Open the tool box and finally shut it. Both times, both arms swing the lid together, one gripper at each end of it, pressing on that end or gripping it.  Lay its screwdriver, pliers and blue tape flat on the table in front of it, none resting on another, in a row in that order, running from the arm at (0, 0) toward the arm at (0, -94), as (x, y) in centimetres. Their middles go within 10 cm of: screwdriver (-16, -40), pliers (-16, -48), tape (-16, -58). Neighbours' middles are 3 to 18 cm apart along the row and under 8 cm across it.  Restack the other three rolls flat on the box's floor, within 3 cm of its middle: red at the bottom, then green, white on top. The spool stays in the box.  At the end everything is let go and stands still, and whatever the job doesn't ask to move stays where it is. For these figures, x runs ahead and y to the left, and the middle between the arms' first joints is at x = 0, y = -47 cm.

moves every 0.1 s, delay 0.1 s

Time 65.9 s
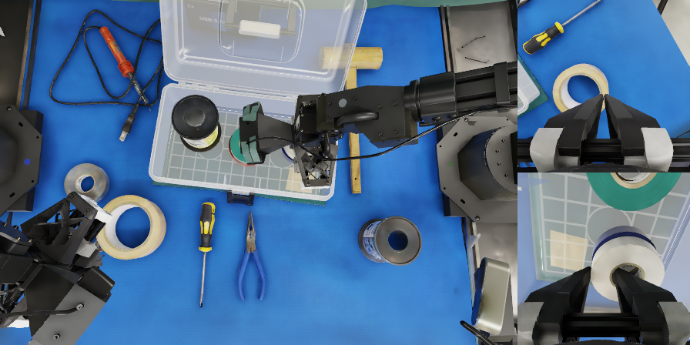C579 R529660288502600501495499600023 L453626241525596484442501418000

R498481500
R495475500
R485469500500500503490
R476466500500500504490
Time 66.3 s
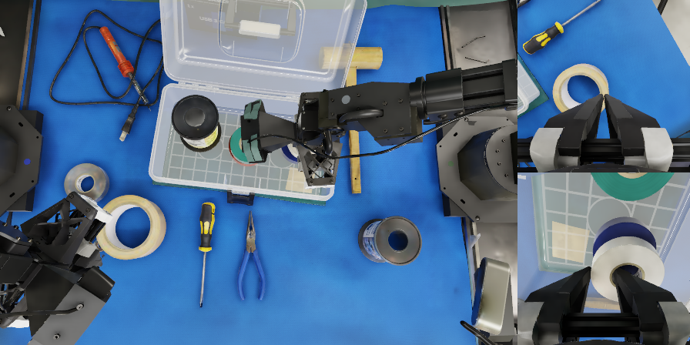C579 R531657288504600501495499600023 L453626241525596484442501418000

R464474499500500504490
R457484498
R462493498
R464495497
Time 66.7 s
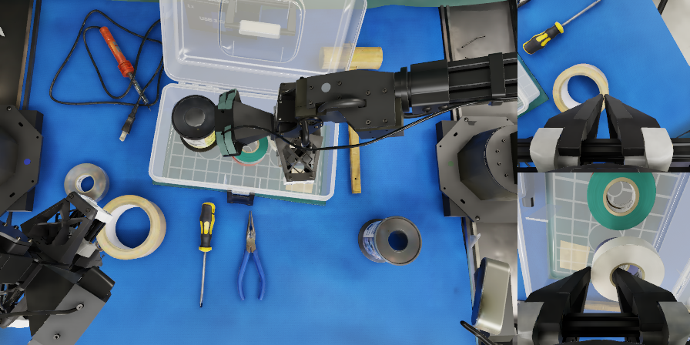C579 R521650289502600501496499600023 L453626241525596484442501418000

R466495497
R468495496
R475495496
R479497495
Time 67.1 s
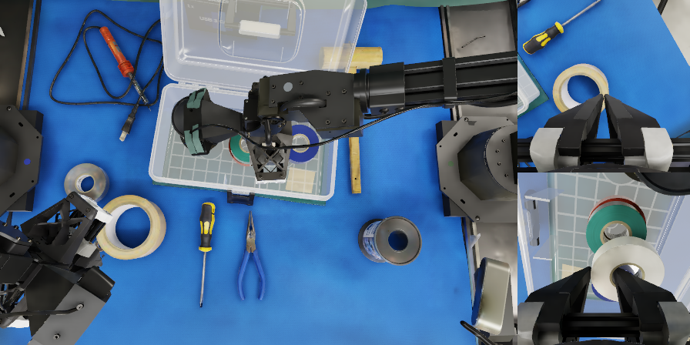C579 R510650289503600501496499600023 L453626241525596484442501418000

R482500495
R484500496
R488497496
R491498497
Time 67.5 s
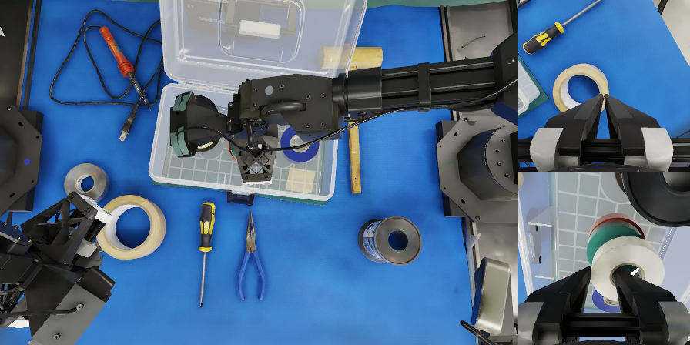C579 R506652289503600501496499600023 L453626241525596484442501418000

R494499496
R494500496
R495501496
R496502496
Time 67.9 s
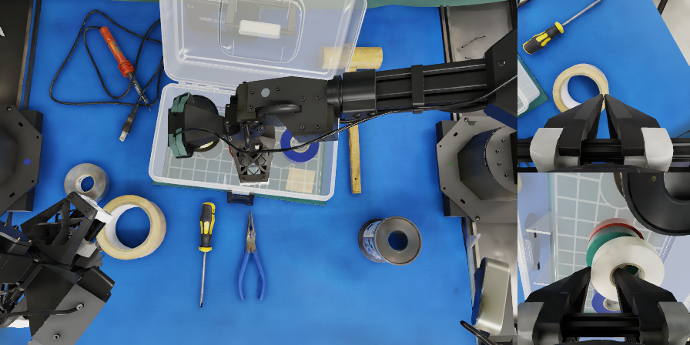C579 R505654289502600501496499600023 L453626241525596484442501418000

R497501495
R498499496
R499498496
R499497496
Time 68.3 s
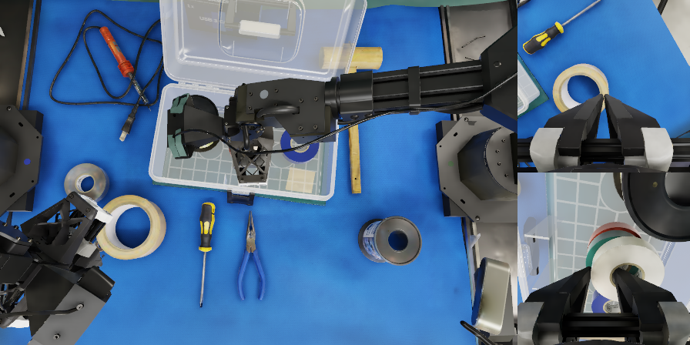C579 R504655289501600501496499600023 L453626241525596484442501418000

R499497496
R499497496
R499497496
R499497496
R499497497
R499497497
R500498498
R500498501
R500498502
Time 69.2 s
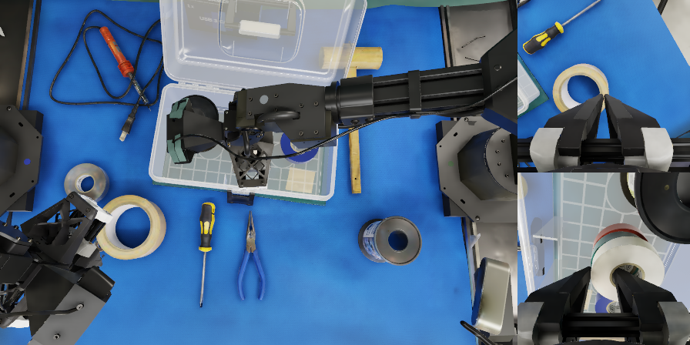C579 R504655287501600501495499600023 L453626241525596484442501418000

R500498503
R500498503
R500498503
R499498502
R500499502
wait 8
R499500500500500500523
R499500500500500500523
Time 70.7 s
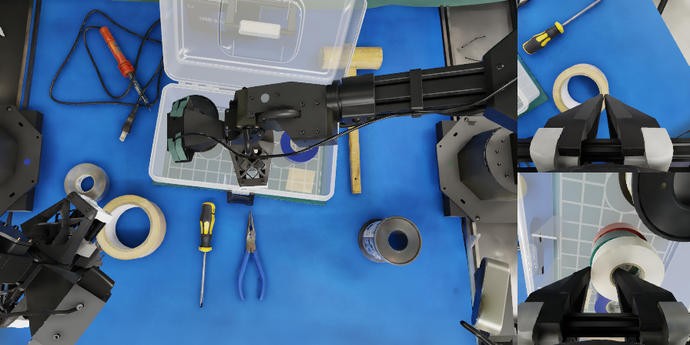C579 R504655287501600501495499600024 L453626241525596484442501418000

R500500500500500499519
hold
hold
R498499500
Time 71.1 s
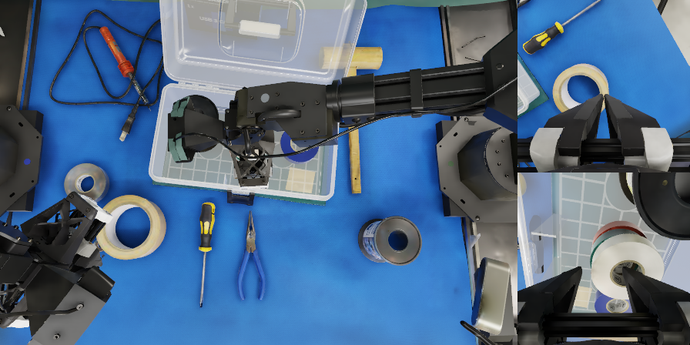C579 R505655287502600501495499600044 L453626241525596484442501418000

R498499500
R498492500
R499486501
R500478500
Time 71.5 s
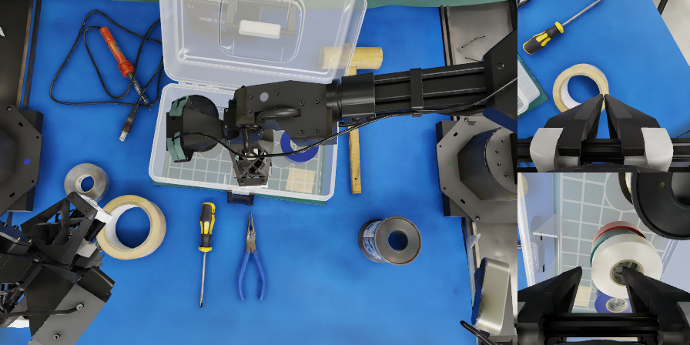C579 R504653287502600501495499600044 L453626241525596484442501418000

R499471501
R513473501500503501500
R528478500500505502500
R526489500500504501500
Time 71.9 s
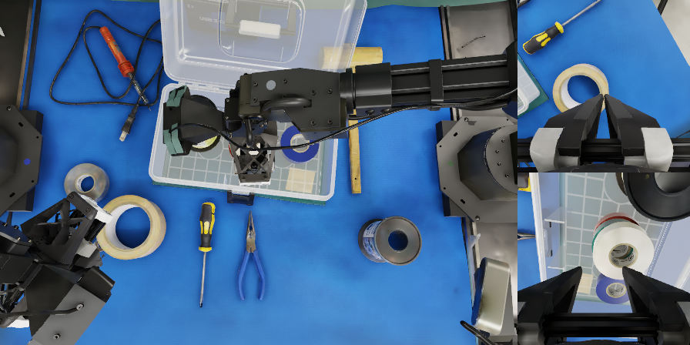C579 R506645287501600501497499600044 L453626241525596484442501418000

R529503500500503500500
R536513500500504499500
R541516501500504499500
R530513501500503499500
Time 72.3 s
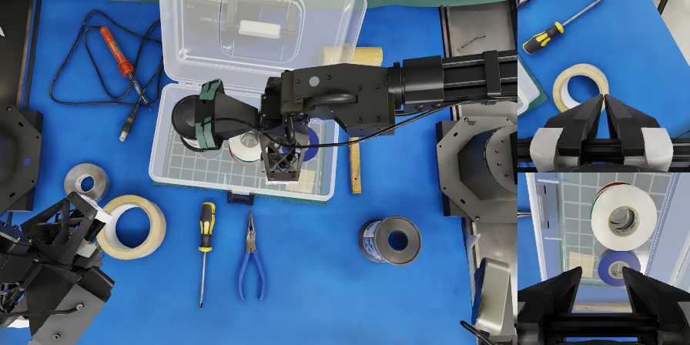C579 R516644288499600501502499600044 L453626241525596484442501418000

R525517501500503498500
R523520501500503498500
R522521501500503499500
R520519501500503499500
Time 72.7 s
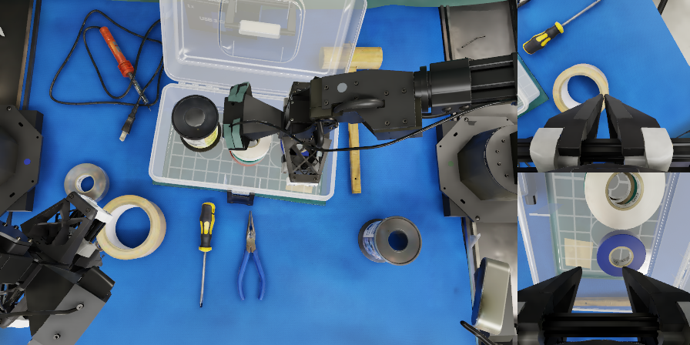C579 R524648288499600501505499600044 L453626241525596484442501418000

R517516501
R513512500
R510513500
R507514500
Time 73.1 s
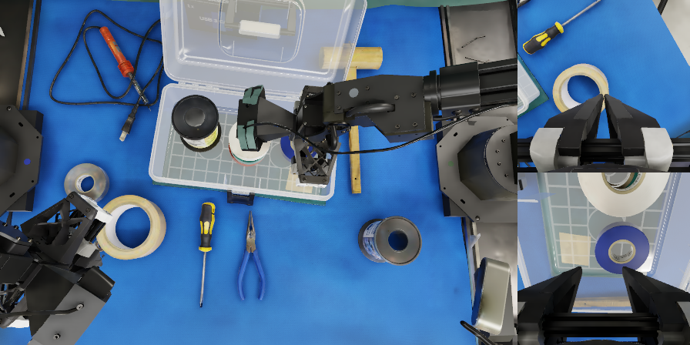C579 R527651288498600501507499600044 L453626241525596484442501418000

R506515500
R507517500500501497500
R507519500500501496500
R507518500500500496500
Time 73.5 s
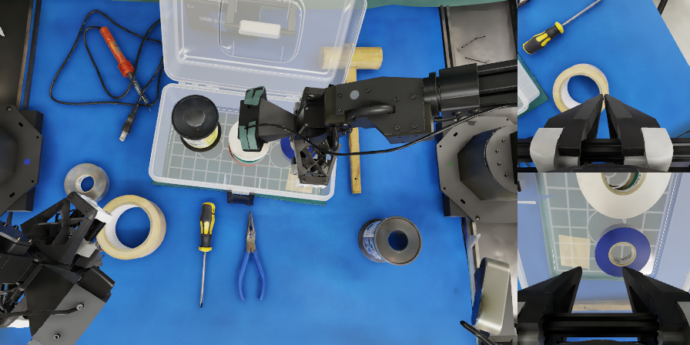C579 R527652288497600501507499600044 L453626241525596484442501418000

R508516500500500496500
R508513500500500496500
R508512500500500496500
R508512499500501496500
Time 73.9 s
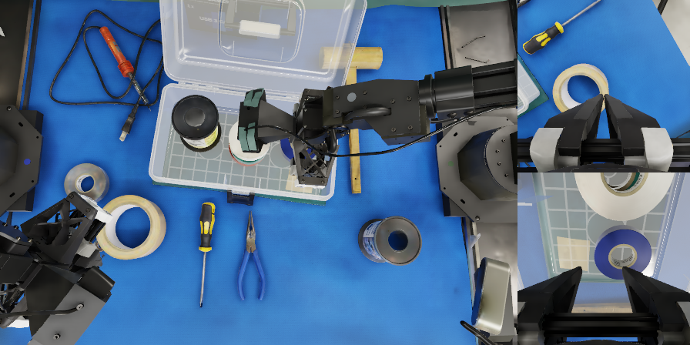C579 R527654288497600501508499600044 L453626241525596484442501418000

R508512499500501496500
R506508499
R503505499
R501502499
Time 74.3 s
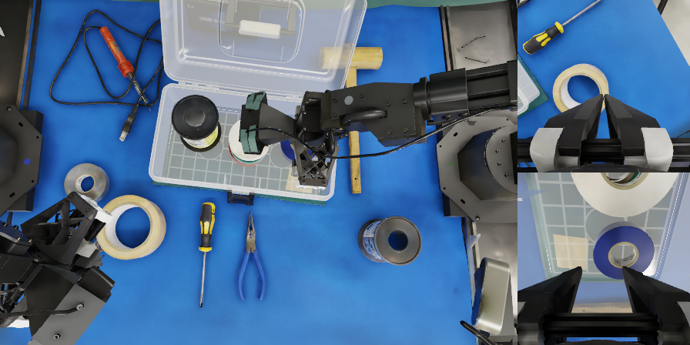C579 R529656288500600501508499600044 L453626241525596484442501418000

R501502500
hold
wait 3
R498502500
R496504499
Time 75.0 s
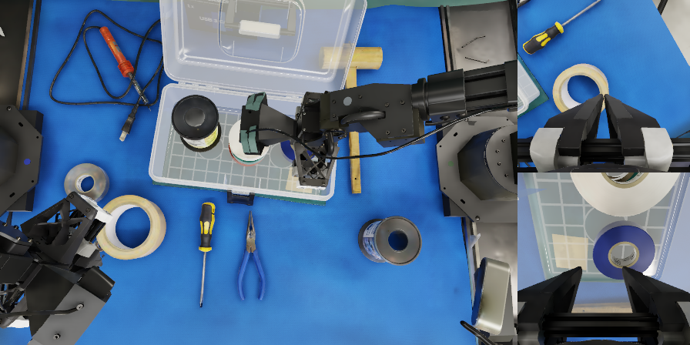C579 R529657288500600501508499600044 L453626241525596484442501418000

R495508499
R494509499
R494506499
R495505499
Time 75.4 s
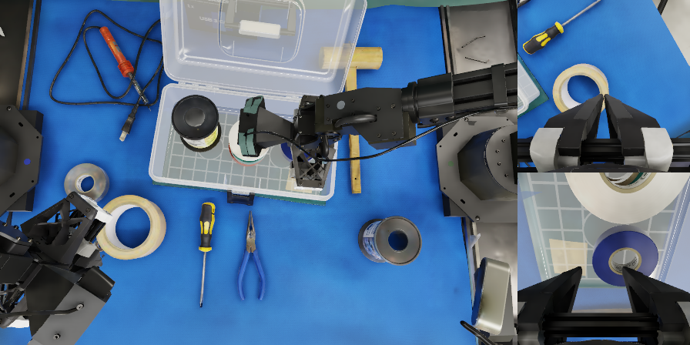C579 R529660288501600501509499600044 L453626241525596484442501418000

R496506499
R497506499
R498507499
R499507499
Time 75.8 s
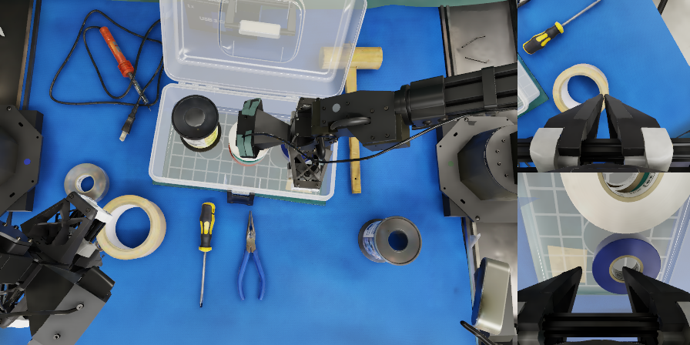C579 R528663288500600501509499600044 L453626241525596484442501418000

R499505499
R499502499
hold
hold
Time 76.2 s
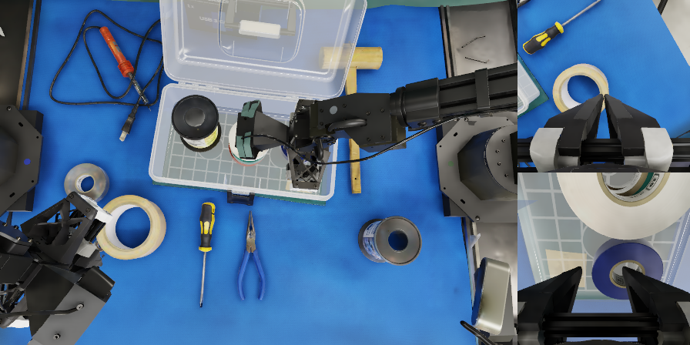C579 R528664288500600501509499600044 L453626241525596484442501418000

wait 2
R500500499499499501460
R500500499499499501460
R500500499500499500470
R500499500500500500479
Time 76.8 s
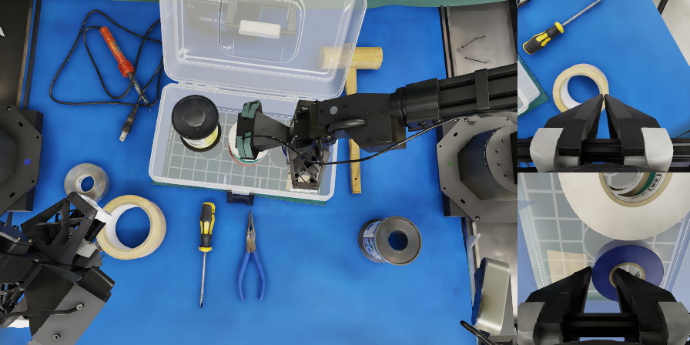C579 R527665288500600501509499600022 L453626241525596484442501418000

R500499500500500500479
R501499500500499500479
R500488500
R501478500
R498459500
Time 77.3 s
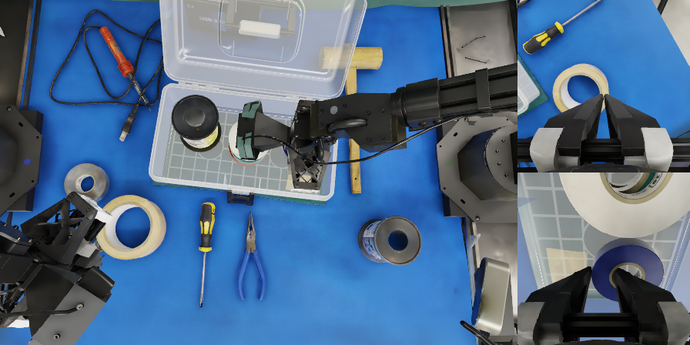C579 R529664288502600501508499600022 L453626241525596484442501418000

R495445500
R493441501500500503490
R493444500
R494462500
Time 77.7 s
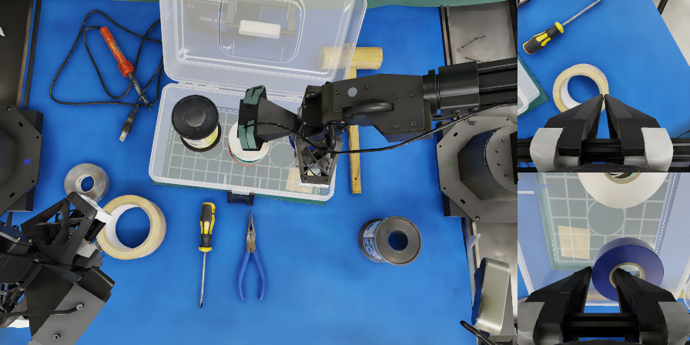C579 R529648288503600501508499600022 L453626241525596484442501418000

R494479501
R495489501
R494491501500500503490
R493492500500500503490
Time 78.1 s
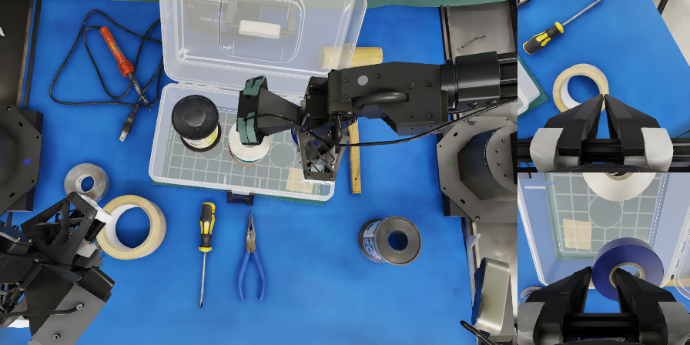C579 R529643288503600501508499600022 L453626241525596484442501418000

R493491500500500503490
R495494501
R497496500
R499498500
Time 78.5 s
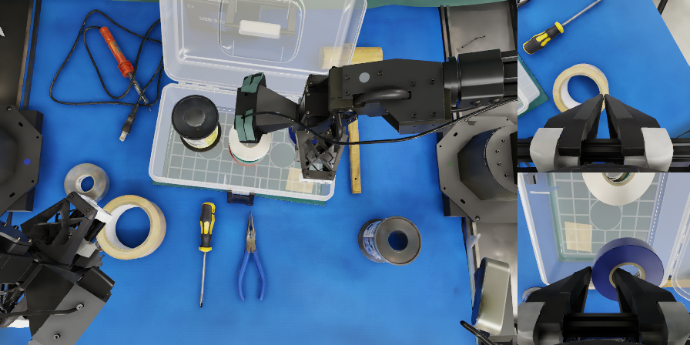C579 R528641288501600501508499600022 L453626241525596484442501418000

hold
hold
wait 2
R499495496500508500490
R499488492501515500490
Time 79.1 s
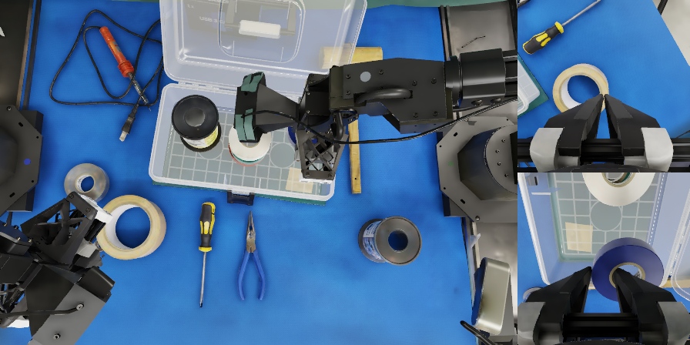C579 R528641288501600501510499600022 L453626241525596484442501418000

R498485478501519500490
R497486465500520500490
R496490457500517500490
R496494456500515500490
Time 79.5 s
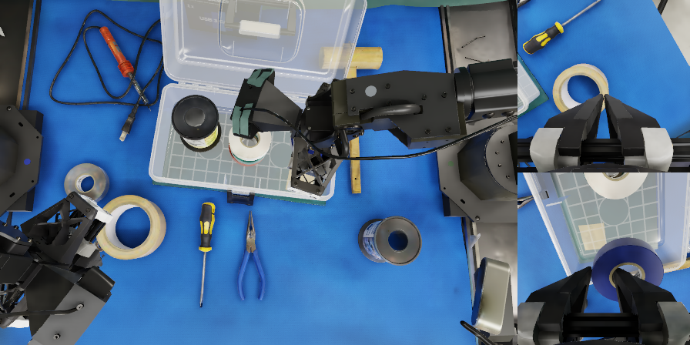C579 R526636281500600501534499594022 L453626241525596484442501418000

R497497465500511500490
R496501465501513499490
R496505463501516499490
R497506467501512499490
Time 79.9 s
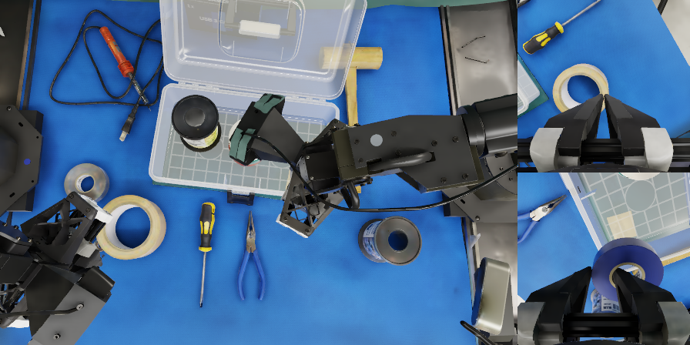C579 R525633268499600501551500586022 L453626241525596484442501418000

R497509468501513499490
R496512468501517498490
R497517468501520498490
R497521469501520499490
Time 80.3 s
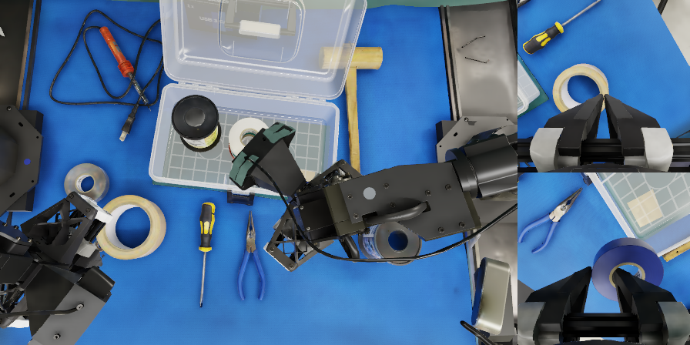C579 R523635256499600501568499573022 L453626241525596484442501418000

R497528474501520499490
R498533477501520499490
R499540483501520499490
R500542487501519499490
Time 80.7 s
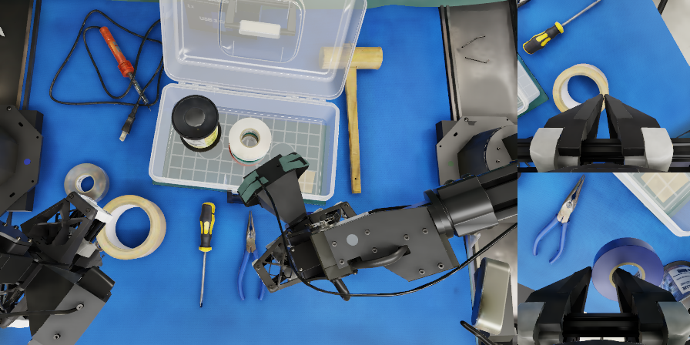C579 R522643247499600501585500552022 L453626241525596484442501418000

R503534494501513498490
R506532499502510497490
R506531500502509497490
R507532501502509497490
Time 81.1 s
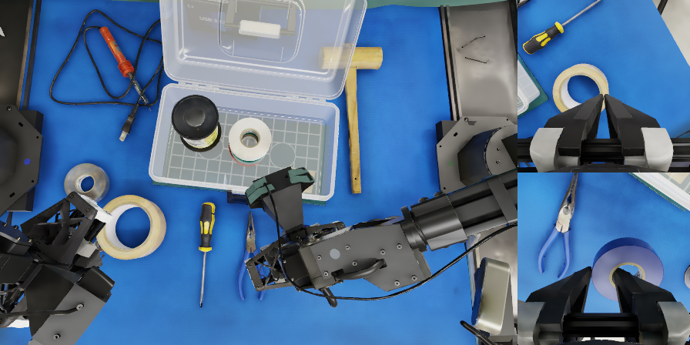C579 R521652245498600501593501536022 L453626241525596484442501418000

R507528501502507497490
R508525501502506497490
R508518501502503497490
R509516501502501497490
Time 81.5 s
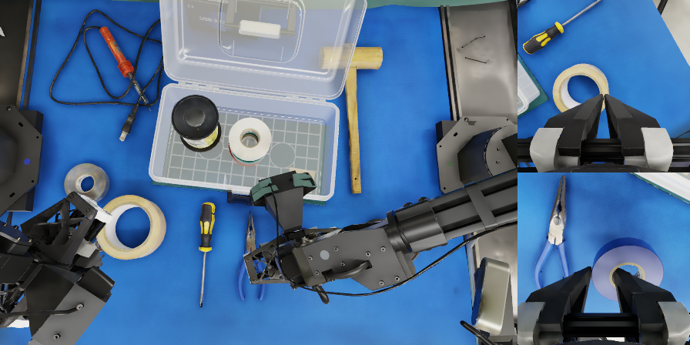C579 R520659244499600501596501527022 L453626241525596484442501418000

R508516501502500498490
R508517502502500498490
R508518502502500497490
R508518501502500497490
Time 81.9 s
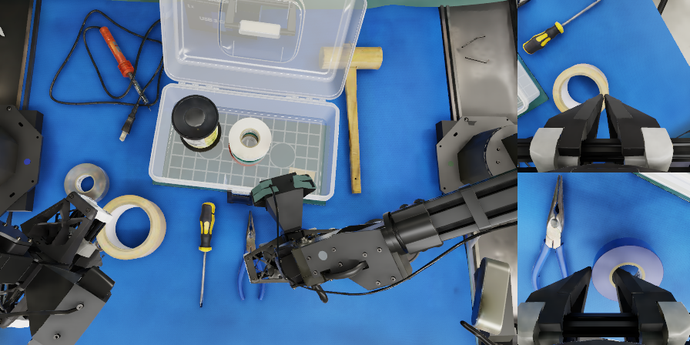C579 R520661244498600501596502527022 L453626241525596484442501418000

R509516502502500497490
R509513502502500497490
R509511502502500497490
R508509502502500497490
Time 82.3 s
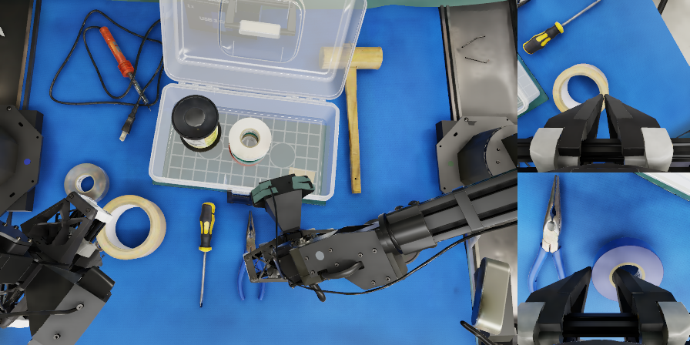C579 R520663244498600501596501527022 L453626241525596484442501418000

R508509502502500497490
R508509502502500497490
R507507501
R505503500
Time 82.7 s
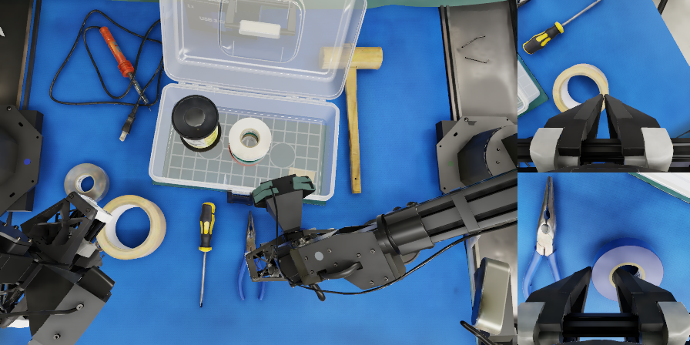C579 R522665245500600502597500526022 L453626241525596484442501418000

R503502500
hold
hold
hold
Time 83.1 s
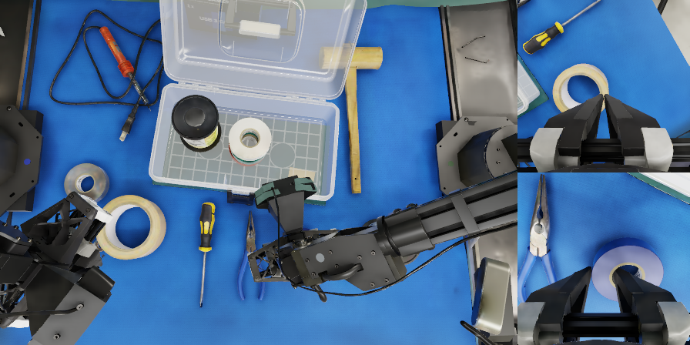C579 R523666245501600503596499526022 L453626241525596484442501418000

hold
hold
R499500500499500500523 L501498511499499499500
R500500500500500500523 L503495522498499497500
R499494500500500500519 L505493534497497494500
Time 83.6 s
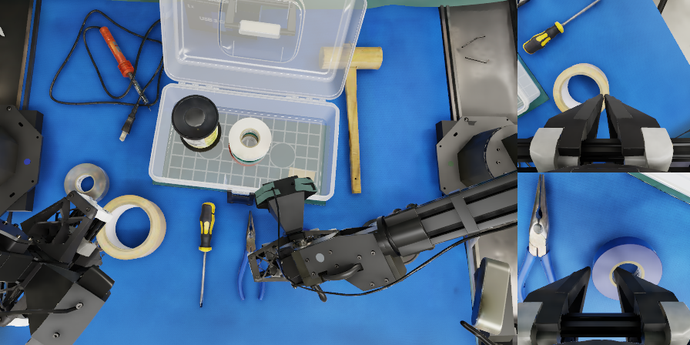C579 R523666245501600503596498526025 L453626241525596484442501419000

R500489500 L507492541496495493500
R499485499 L506493539496496493500
R496477498 L505494540496495493500
R494470497498500503500 L504494540496495493500
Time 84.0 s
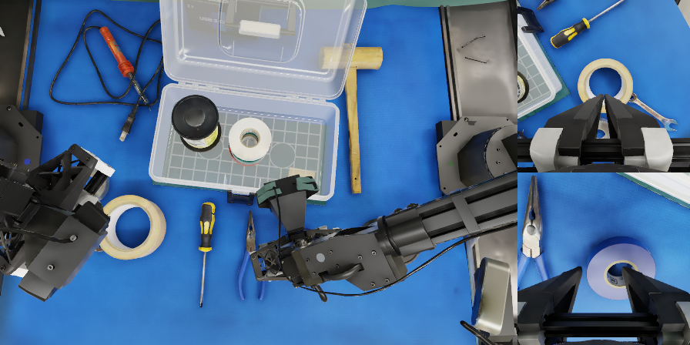C579 R524665245504600504596495526044 L455623255533592481444503417000

R493467497498500504500 L505494541496495493500
R494464501500496506500 L505496542496495493500
R496462505503492508500 L505497542495495493500
R497461507504490510500 L505497542495495492500
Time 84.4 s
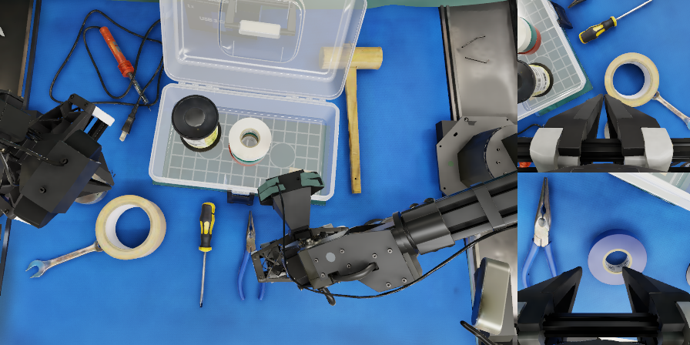C579 R524658246503600504596496527044 L457621268541589479447504415000

R503465516505489509493 L504498542494494492500
R507469525506489509492 L504499541494494492500
R509472532506490508495 L504499540494493492500
R509475536506490509495 L503501538493493492500
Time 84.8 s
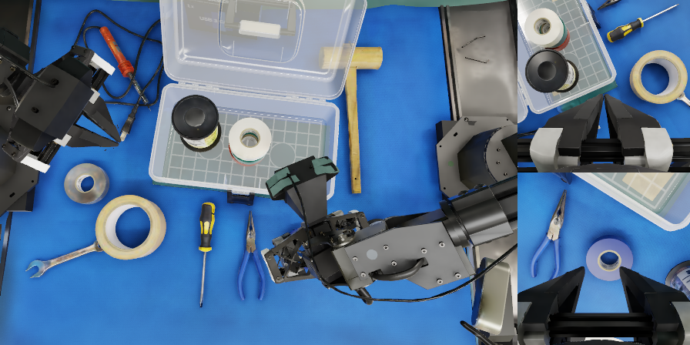C579 R526646251491599511591504540038 L459620285551582476451505413000

R510479540506491508495 L503503537492494492500
R510480541506491508500 L503505537492494491500
R506486527503494506500 L502504523494495494500
R506487527503494506495 L502505521493494494500
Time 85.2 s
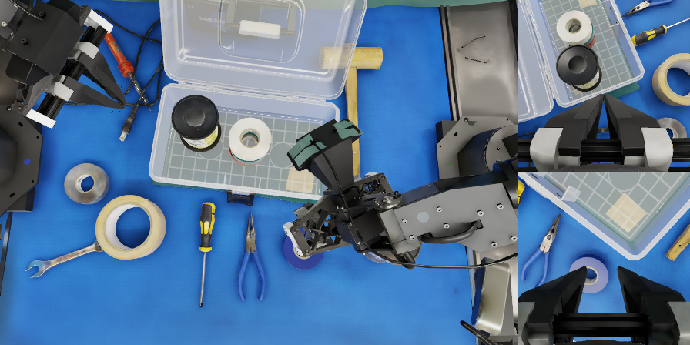C579 R530639263481597515586508551033 L460620298562575475457506410000

R508487531504492507495 L503506521493495492500
R509483538506491508500 L502507530491493490500
R505488528504494506500 L501505521493495493500
R506490528504495505500 L501506519493495492500
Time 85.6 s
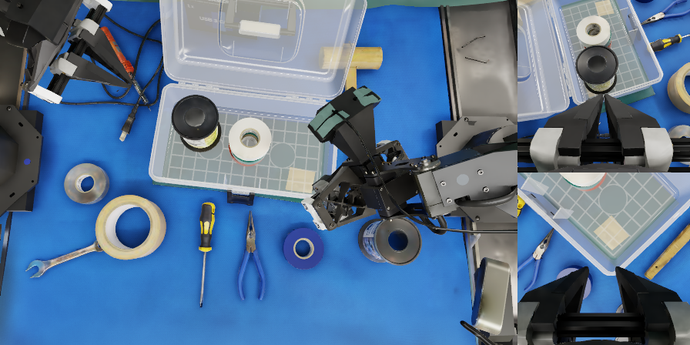C579 R533634273473595518580512559029 L461621306570567475462505408000

R509490531504493505500 L501507520492495490500
R511486539505493506500 L501508527491493489500
R506490529503496505500 L500505519493494493500
R507493528504495505492 L500506519493495492500
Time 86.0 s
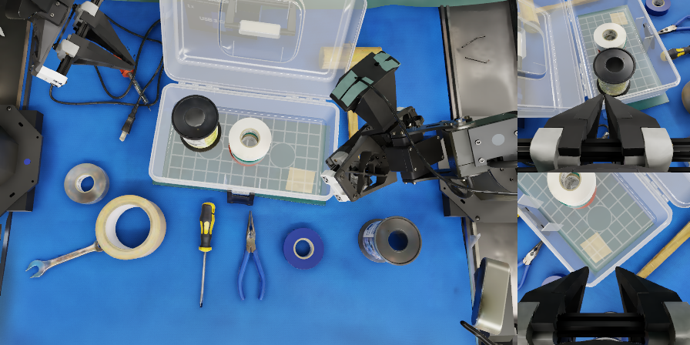C579 R536631282467592519574513566029 L461623313577558474466504406000

R510493531505492506492 L501509521492496490500
R512490539506492507495 L500512529491493489500
R508494528503496505500 L499507520493495493500
R508497526503495505495 L500507523493495491500
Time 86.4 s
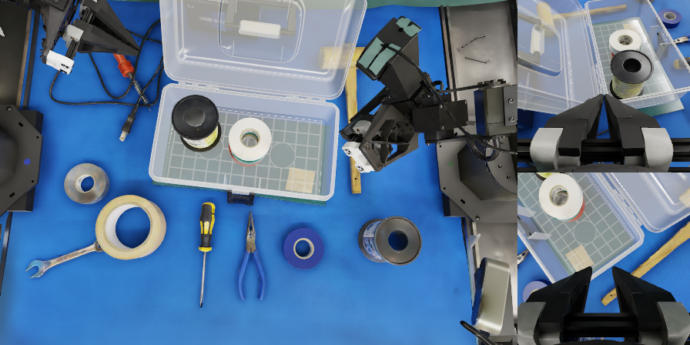C579 R541627294459589521567513573022 L461626322584547475471500404000

R509497528505492506495 L501509529493495488500
R511497534505493507500 L500510536493493487500
R510498531505493508500 L500509539493493487500
R509500526505491508500 L500510540492493486500
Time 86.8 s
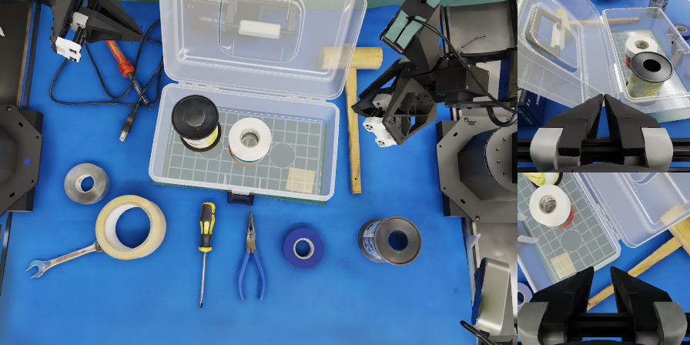C579 R545626303451584521557513581018 L461630332590536477476497403000

R506501520504493507500 L500507535493494488500
R506502521505492509495 L505503523496496491500
R507503522507489511495 L510500512498497494500
R509504526507489513495 L508498505499498496500
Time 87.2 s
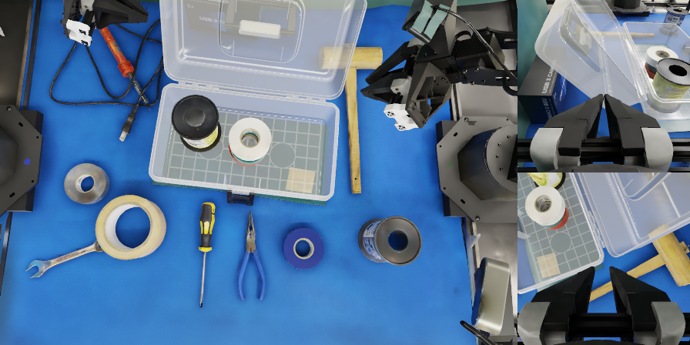C579 R548627309440578519542510590015 L462634342595524480482492402000

R510505527506490513500 L505497501
R510507527505491514500 L503497500
R511508529504491514500 L502497500
R513511532503491514500 L502496500
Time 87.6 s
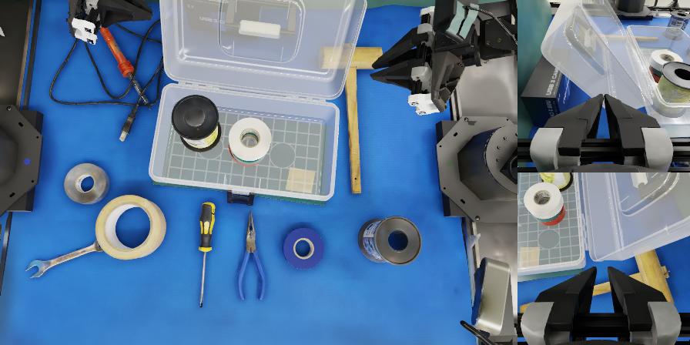C579 R553628317427567514521501598012 L463634343596523481483492402000

R513512531502491513500 L502496500
R509509522499495510500 L502496499
R505507518500494509495 L501498498
R503507517503492509495
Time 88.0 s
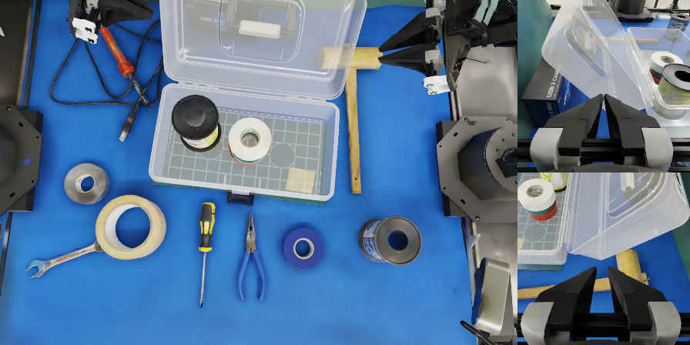C579 R557632325418557508508498600010 L464633343596522481483492402000

R503505519503493509500
R498501518504492510500
R493500515505491510500
R492499512504492509500
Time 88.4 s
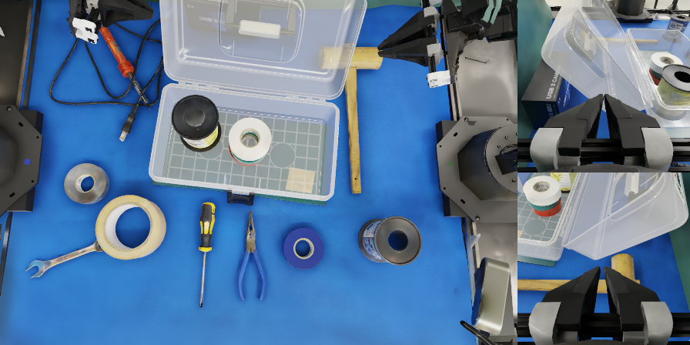C579 R558635329413549499495492600003 L464633343596521481483492402000

R492498510502497507496
R492498509501499504500
R491498507500500503500
R490498506
